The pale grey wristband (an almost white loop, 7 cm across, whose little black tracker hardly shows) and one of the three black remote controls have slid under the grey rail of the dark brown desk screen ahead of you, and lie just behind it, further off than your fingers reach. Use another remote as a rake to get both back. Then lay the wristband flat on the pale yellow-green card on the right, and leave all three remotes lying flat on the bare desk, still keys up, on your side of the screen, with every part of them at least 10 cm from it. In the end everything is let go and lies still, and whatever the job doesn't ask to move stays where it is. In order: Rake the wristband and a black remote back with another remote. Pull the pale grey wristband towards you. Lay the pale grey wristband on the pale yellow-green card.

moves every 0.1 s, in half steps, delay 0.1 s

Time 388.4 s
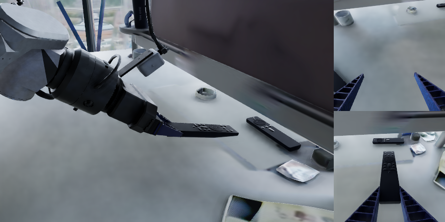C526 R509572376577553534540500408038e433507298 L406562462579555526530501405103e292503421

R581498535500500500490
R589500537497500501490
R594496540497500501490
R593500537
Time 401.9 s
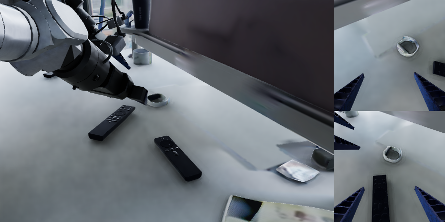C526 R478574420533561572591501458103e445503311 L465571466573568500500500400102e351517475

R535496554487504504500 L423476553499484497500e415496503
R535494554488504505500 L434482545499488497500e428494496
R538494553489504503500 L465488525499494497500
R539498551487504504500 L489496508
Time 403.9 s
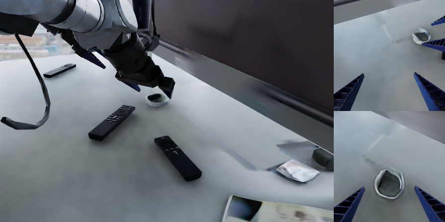C526 R492583445532571563589501454103e452501345 L452567475574567506509500400102e336516476

R511526513
R505526512
R504514505501500498460
R503502504501500498460
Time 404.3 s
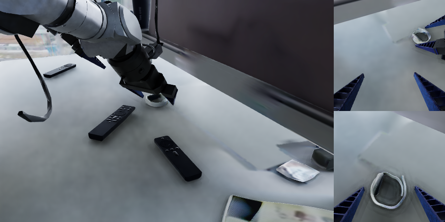C526 R494587447533571563589500454089e450503351 L452567475574567506509500400102e336516476

R501500503500500500460
R499500502500500500460
R499500502500500500460
R499500502500500500460
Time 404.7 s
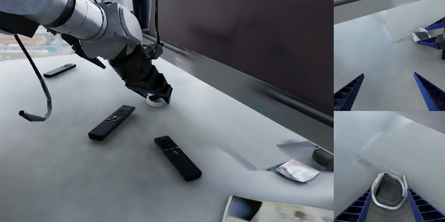C526 R494587447533571563589500454068e450503351 L452567475574567506509500400102e336516476

R497500501500500500460
R503480495
R505460489
R510448489
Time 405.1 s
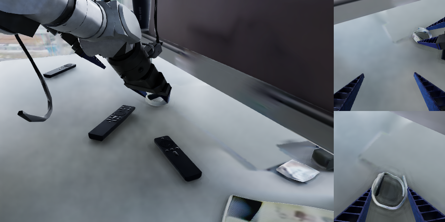C526 R494584445533571562588500453068e451501349 L452567475574567506509500400102e336516476

R508444493
R505464498
R502486501
R499496502
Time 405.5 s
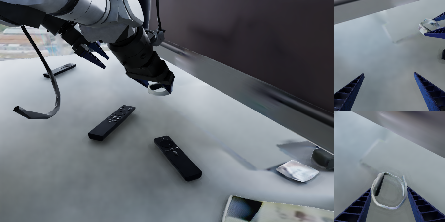C526 R495578444533571563589500454068e454499344 L452567475574567506509500400102e336516476

hold
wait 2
R520498461500510500490
R539498421500520500490
R548502390500524500490
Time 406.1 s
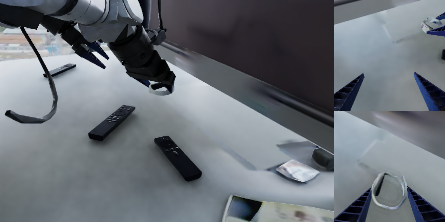C526 R500577436538571560585499447068e454499338 L452567475574567506509500400102e336516476

R546498389502526501490
R549498383499528502490
R548498385500526500490
R551498384500526500490
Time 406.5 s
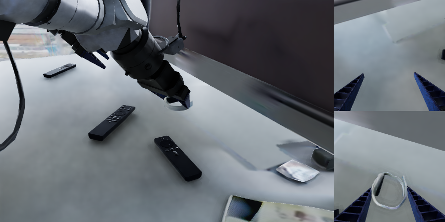C526 R510576412549570551573500431068e453498322 L452567475574567506509500400102e336516476

R550500382500526500490
R552498383500526500490
R550500382500528500490
R552498383500528500490
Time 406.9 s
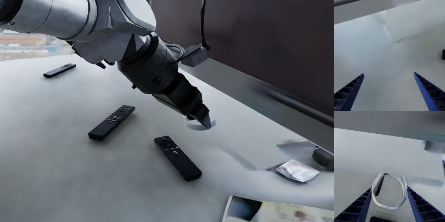C526 R521576387558571540557500418068e451496309 L452567475574567506509500400102e336516476

R552498383500526500490
R553498379500528500490
R552500378500528500490
R551500380500528500490
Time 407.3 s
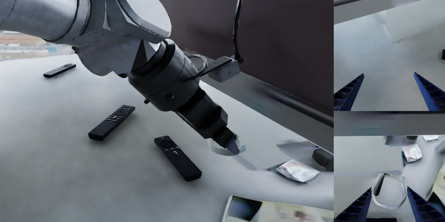C526 R533576359566570527538500407068e448492301 L452567475574567506509500400102e336516476

R554498377500528500490
R553498379500528500490
R554498377498528499490
R542510400500524500490
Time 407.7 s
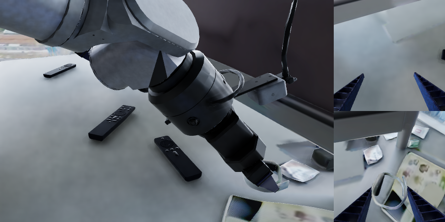C526 R543576338569571515521500402068e448490299 L452567475574567506509500400102e336516476

R535516419500518500490
R519532458500510500490
R506546483
R499544502
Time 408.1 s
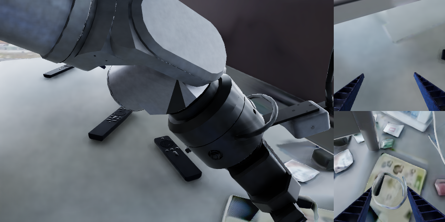C526 R547583327570571509512501401068e448492302 L452567475574567506509500400102e336516476

R501532498
R503514499500500500537
R500506500500500500537
R502500501500498500530
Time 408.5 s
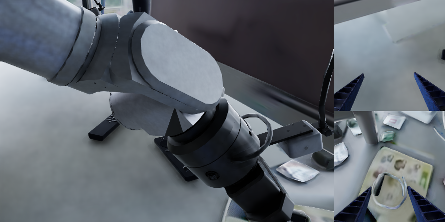C526 R548586327570571509512500401093e448495304 L452567475574567506509500400102e336516476

R500500500500500500510
hold
hold
hold
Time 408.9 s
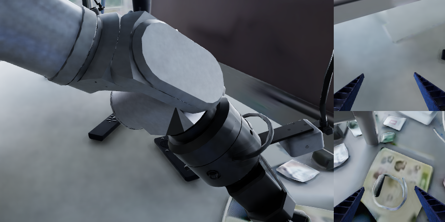C526 R548585327570570509512500401102e448494303 L452567475574567506509500400102e336516476

R489476499
R483450498
R471434499
R457434500
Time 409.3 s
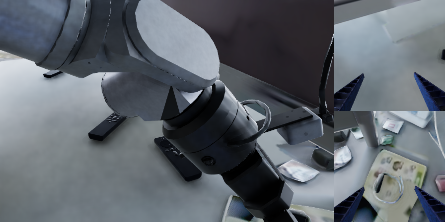C526 R543575326570571508511500401102e445488295 L452567475574567506509500400102e336516476

R449442498
R448444500
R468470501
R491492504
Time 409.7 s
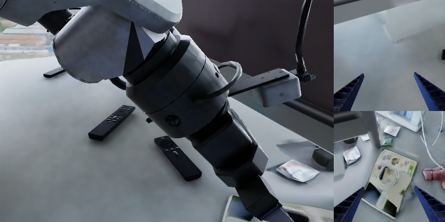C526 R535567325570571509512500401102e442481287 L452567475574567506509500400102e336516476

hold
hold
hold
hold
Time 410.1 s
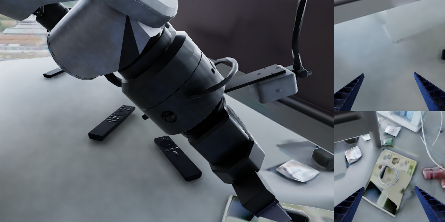C526 R535567325570571509512500401102e442481287 L452567475574567506509500400102e336516476

hold
hold
hold
hold
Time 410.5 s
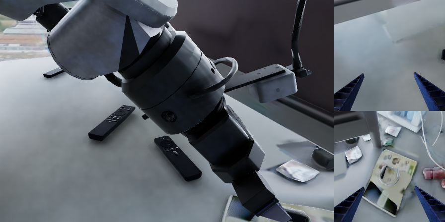C526 R535567326570570509512500401102e442481287 L452567475574567506509500400102e336516476

hold
hold
hold
hold
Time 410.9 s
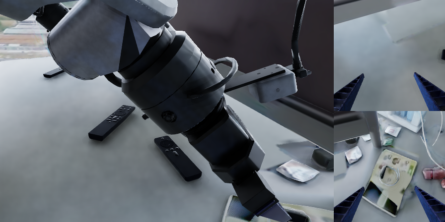C526 R535567326570570509512500401102e442481287 L452567475574567506509500400102e336516476

done
